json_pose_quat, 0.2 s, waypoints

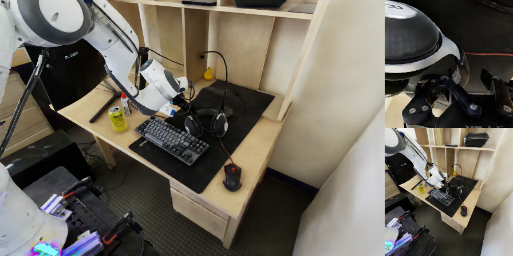R 730 9 55, 49 -22 -84, 21 97 -13, 56. Camera 91 -471 621, 62 45 -65, 58 -81 -2
{"arm": {"position": [0.730, 0.009, 0.055], "rotation": [0.267, 0.086, 0.955, -0.093], "gripper": 0.056}}

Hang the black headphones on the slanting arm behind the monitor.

{"arm": {"position": [0.738, 0.005, 0.047], "rotation": [0.266, 0.094, 0.955, -0.086]}}
